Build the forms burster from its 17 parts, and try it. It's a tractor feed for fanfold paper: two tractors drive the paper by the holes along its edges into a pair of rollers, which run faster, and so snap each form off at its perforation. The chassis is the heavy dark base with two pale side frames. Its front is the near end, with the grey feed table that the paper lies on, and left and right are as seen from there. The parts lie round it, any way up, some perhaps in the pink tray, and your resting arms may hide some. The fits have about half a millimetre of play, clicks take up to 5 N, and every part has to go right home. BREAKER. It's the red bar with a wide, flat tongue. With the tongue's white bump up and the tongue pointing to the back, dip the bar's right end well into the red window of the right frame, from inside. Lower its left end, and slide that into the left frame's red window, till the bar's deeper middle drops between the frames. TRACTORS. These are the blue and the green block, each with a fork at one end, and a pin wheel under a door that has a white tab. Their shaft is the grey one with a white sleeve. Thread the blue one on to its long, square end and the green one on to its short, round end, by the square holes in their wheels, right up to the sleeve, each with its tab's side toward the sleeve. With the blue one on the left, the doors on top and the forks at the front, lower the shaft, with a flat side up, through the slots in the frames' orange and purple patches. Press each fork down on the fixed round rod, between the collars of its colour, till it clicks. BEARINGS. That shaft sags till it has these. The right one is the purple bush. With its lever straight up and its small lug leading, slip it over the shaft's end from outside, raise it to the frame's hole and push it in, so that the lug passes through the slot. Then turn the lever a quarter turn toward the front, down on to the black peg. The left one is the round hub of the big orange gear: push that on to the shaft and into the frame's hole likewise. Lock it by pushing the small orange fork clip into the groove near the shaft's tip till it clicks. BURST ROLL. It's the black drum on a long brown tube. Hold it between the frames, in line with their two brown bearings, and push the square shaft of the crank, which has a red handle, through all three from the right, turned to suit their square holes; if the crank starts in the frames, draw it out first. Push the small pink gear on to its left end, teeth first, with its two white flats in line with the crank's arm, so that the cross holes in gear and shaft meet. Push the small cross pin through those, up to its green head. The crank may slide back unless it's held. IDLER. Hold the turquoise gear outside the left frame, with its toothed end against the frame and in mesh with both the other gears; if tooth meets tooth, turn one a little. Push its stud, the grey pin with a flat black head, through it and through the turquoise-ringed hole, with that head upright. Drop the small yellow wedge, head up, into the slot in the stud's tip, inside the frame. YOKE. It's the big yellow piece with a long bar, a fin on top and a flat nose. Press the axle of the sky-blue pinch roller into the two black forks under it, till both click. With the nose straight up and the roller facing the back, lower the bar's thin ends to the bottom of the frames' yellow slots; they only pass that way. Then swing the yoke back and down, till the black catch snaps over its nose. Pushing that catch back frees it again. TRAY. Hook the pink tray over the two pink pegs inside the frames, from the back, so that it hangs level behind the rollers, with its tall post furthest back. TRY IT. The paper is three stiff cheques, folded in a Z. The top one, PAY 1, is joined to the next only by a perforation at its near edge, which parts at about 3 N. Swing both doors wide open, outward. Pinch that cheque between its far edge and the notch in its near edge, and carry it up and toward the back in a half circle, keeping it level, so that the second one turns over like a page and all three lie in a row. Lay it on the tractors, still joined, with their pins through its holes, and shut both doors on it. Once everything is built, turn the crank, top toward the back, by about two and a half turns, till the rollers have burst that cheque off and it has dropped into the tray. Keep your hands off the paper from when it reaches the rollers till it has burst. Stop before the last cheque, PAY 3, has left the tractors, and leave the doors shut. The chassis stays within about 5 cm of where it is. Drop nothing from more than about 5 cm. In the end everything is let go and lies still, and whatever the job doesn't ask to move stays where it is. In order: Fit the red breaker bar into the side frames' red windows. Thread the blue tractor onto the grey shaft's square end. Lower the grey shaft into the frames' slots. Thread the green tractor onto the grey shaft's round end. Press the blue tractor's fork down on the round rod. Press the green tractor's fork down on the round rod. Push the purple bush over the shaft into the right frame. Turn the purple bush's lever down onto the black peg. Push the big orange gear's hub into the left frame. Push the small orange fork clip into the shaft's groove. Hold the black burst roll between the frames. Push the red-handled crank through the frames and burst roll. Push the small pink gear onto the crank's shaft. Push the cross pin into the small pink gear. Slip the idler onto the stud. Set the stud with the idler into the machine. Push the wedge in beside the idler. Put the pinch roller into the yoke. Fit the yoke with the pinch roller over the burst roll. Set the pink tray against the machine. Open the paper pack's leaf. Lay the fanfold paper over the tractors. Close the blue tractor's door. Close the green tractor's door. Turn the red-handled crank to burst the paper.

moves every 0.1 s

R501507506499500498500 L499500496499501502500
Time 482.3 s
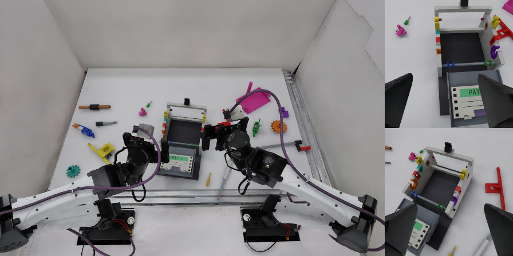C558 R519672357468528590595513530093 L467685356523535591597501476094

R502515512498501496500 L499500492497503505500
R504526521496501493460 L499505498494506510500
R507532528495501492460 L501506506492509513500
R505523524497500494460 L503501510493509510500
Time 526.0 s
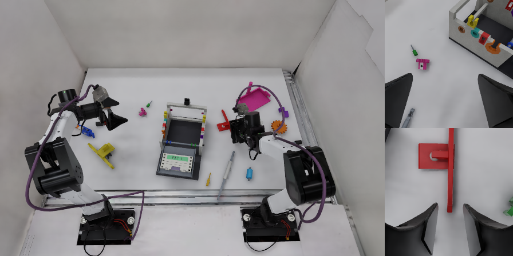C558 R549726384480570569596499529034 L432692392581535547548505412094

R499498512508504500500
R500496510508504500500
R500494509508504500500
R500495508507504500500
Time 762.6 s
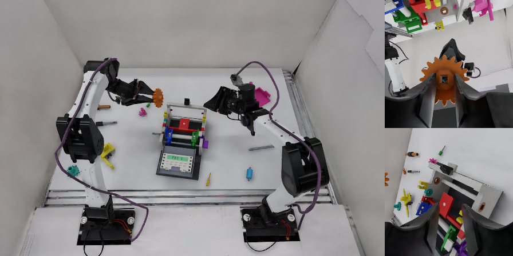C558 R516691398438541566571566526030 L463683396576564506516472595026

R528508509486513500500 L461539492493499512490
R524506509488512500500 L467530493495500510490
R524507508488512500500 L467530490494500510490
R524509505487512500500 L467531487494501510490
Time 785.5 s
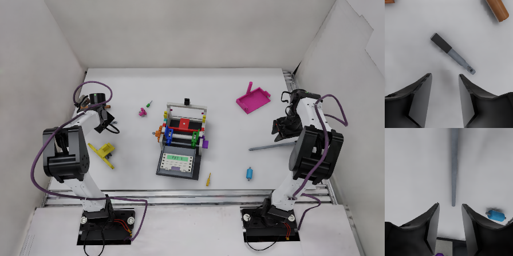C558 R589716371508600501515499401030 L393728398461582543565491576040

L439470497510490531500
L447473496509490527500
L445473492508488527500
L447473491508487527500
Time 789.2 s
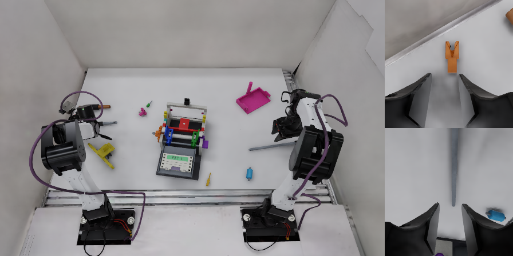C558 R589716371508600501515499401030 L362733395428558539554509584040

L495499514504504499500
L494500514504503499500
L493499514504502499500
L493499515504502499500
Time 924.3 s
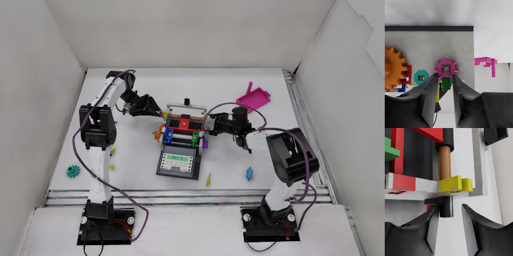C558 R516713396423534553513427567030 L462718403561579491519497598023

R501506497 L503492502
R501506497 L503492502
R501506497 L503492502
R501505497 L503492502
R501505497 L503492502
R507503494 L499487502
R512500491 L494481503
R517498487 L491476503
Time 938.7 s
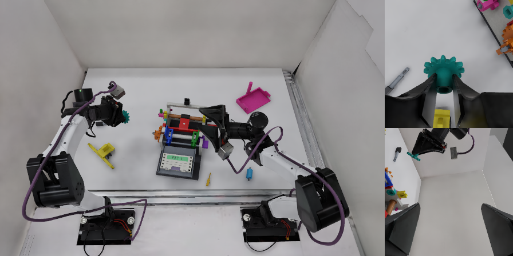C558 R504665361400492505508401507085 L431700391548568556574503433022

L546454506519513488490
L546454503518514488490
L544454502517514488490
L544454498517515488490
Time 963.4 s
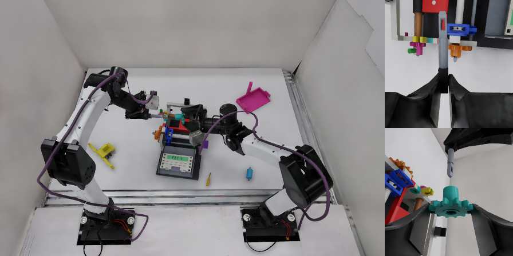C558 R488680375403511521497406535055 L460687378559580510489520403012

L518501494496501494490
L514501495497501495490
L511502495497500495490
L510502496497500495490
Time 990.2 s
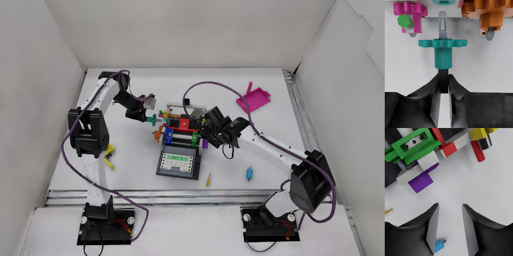C558 R523705368481582554556464574031 L449717394554584492481503402012

R499501477498483490500
R501501480497487492500
R502502480497489492500
R503502480497489492500
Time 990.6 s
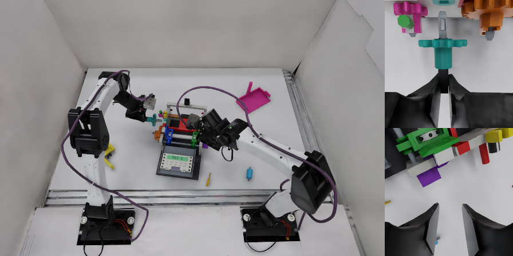C558 R521705366480583552544460580031 L449717394554584492481503402012

R501502479497488492500
R501502478497487492500
R502502480497489493500
R503501482498492494500
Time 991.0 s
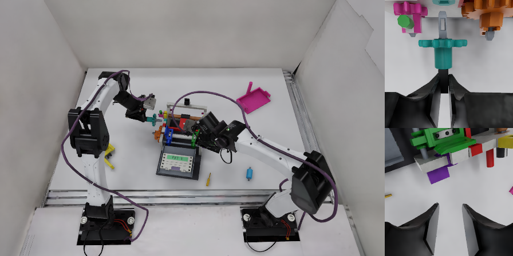C558 R520705363479584550534459584031 L449717394554584492481503402012

R505501485498495495500
R505501486498497496500
R506501487497497497500
R506501487497498497500
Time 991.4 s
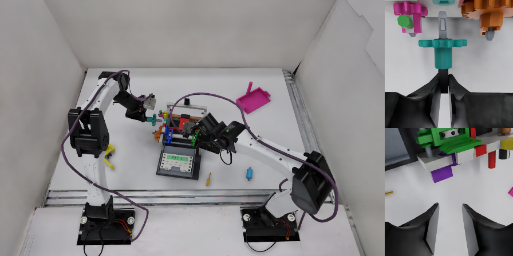C558 R520705362479585549531458585031 L449717394554584492481503402012

R506501489497498498500
R504503492
R503504495
R502505497
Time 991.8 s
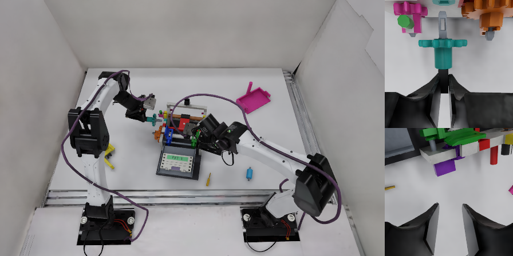C558 R521704360480586548530459586031 L449717394554584492481503402012

R501505498
R500504499
R500503500
hold
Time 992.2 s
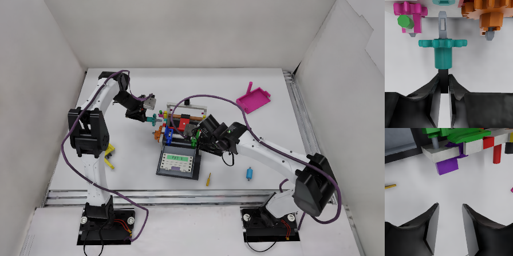C558 R521705360480586547529460587031 L449717394554584492481503402012

hold
R497502495501493496500
R495503489501486493500
R493505483500479490500
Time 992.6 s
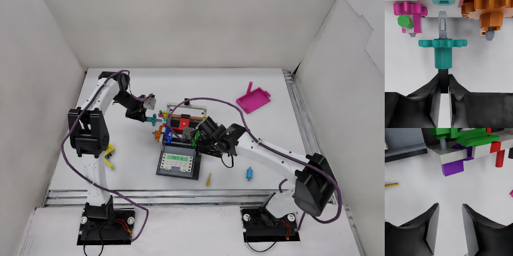C558 R520706358479587545521459589031 L449717394554584492481503402012

R495505481500477488500
R498504481500476487500
R499504480500475487500
R500504480500475486500
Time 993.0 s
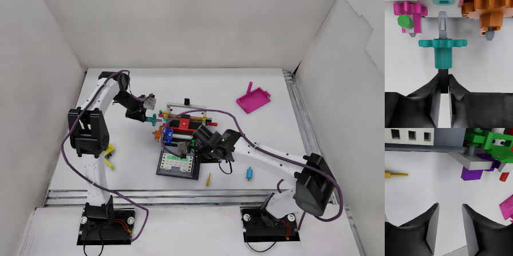C558 R517708352479589540494458591031 L449717394554584492481503402012

R500503480500474487500
R500502480500474487500
R501503480500474487500
R501503480500474487500
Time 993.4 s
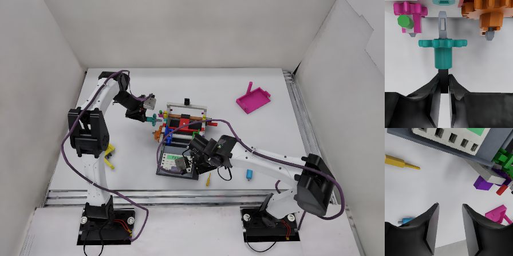C558 R515709346480592535470460587031 L449717394554584492481503402012

R502503480500474488500
R502503480500474488500
R503503480500474488500
R502503480499474488500
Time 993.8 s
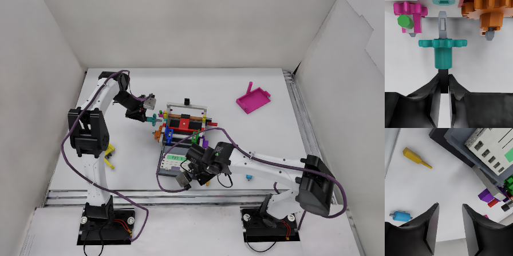C558 R514711339482594529442466574031 L449717394554584492481503402012

R503503481499474488500
R504503481499474488500 L502500499
R505504480499473488500 L504500499501501500490
R505505479499473488500 L505500499
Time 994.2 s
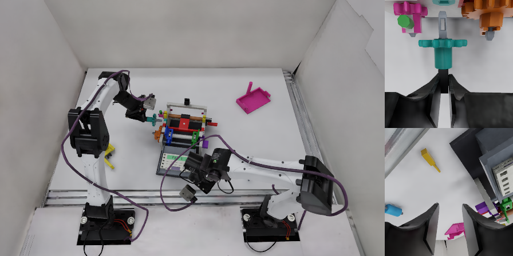C558 R513712333485596525421473556031 L449717394554584492481503402012

R505505479499473488500 L507500499502501500490
R506506480499473488500 L506500499
R506508480499473488500 L506500499
R507514485499480490500 L505498500
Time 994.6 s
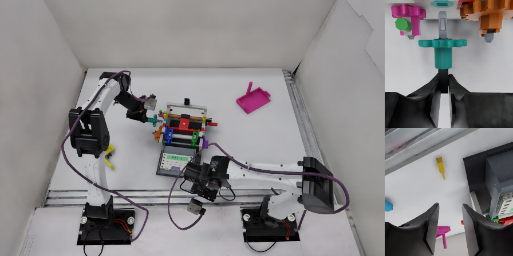C558 R512714327488597520407482533031 L450718394554584491480503402012

R506518491499487493500 L504498500
R506519496499494495500 L503498500
R501517499500497498500 L503497500
R498515500 L502495501
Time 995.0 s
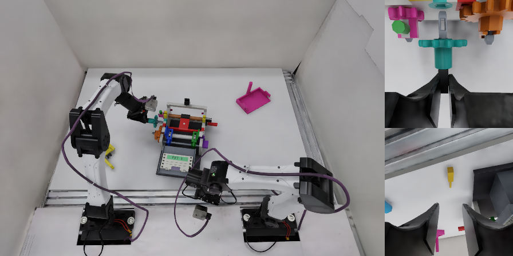C558 R515719325491598519404486526031 L451719393554584491479503402012

R498514500 L501494501
R498513500500498499500 L500495501
R498512500 L500498500
R498513500
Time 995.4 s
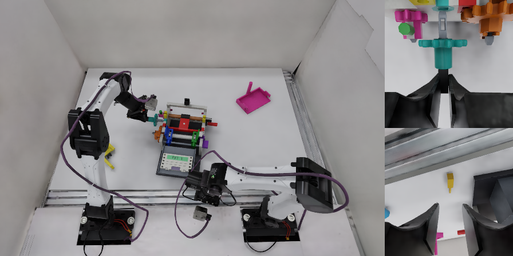C558 R514722325490598519404486525031 L451717394554584493480506402012

R499512500
R499509500
R499505500
R500504500
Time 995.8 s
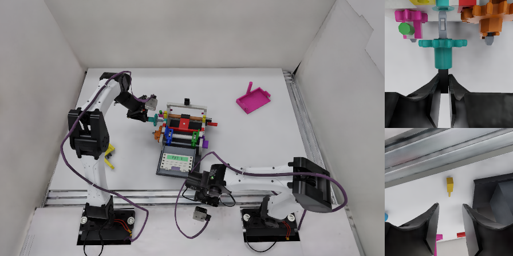C558 R514724325490598519404486524031 L451717394554584493480505402012

R501504500
R501503500
R501502500
hold
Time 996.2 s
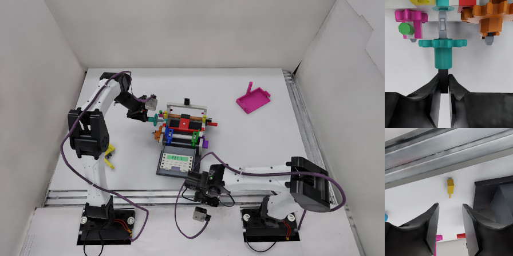C558 R514725325491598519404487524031 L451717394554584493480505402012

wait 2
L501501499
L502501499
L503501499
L503501499
L503501499
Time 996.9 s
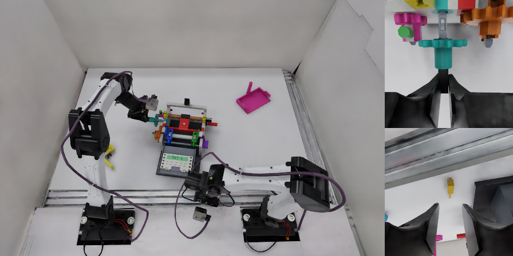C558 R514725325491598519404487524031 L452717393554584493479505402012

L503501500
L503501500
L503501500
L503501500
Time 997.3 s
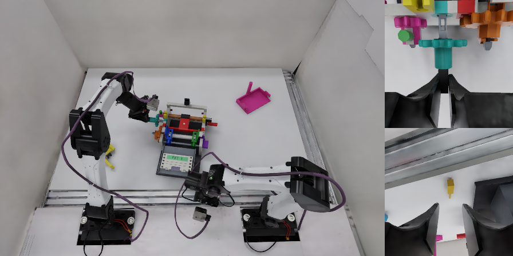C558 R514725325491598519404487524031 L453717393554584493480505402012

L503501500
L503501500
L504501499
L503501499
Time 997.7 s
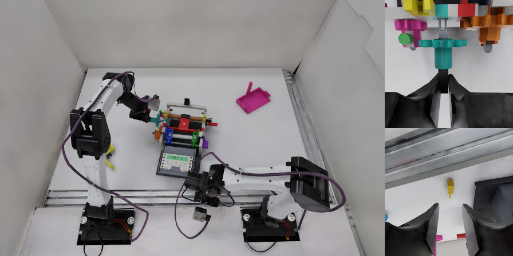C558 R514725325491598519404487524031 L453717393554584493480504402012

L502501500
L501500500
hold
L503500500
L504501499
L506500499
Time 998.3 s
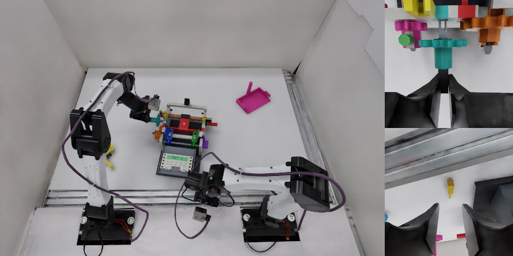C558 R514725325491598519404487524031 L454717393554584493480504402012

L507500499
L508501499
L507500499
L507500499
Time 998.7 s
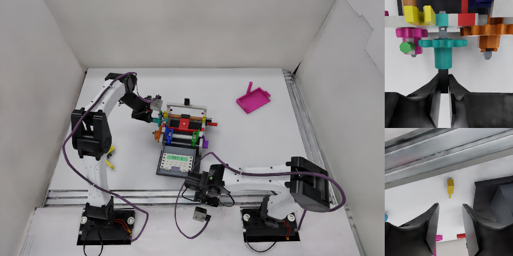C558 R514725325491598519404487524031 L456717393554584493480505402012

L507501499
L507501499
L507500499
L507500499
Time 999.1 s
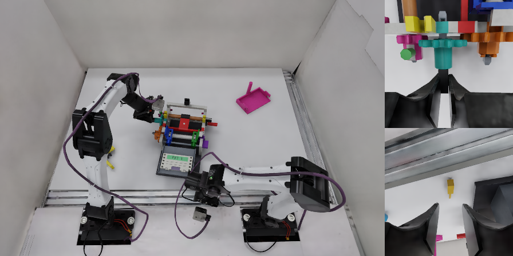C558 R514725325491598519404487524031 L458717393554584493480504402012

L507500499
L507500499
L506501499
L505500499
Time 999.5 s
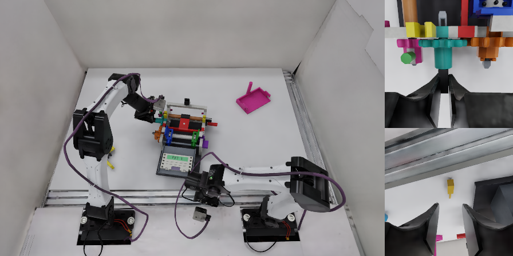C558 R514725325491598519404487524031 L459717392554584493480504402012

L505500499
L505500499
L505500499
L505500500
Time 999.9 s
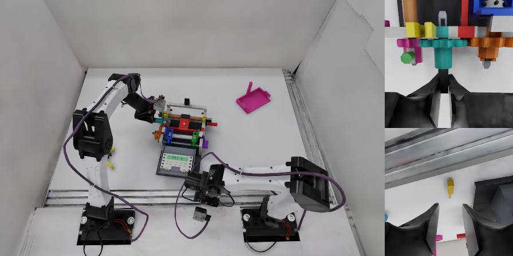C558 R514725325491598519404487524031 L459717392554584493481504402012

L505501500
L505501500
L500500500500500500490
hold
L499499500
hold
R499505502496501497500
R499511504492501495500
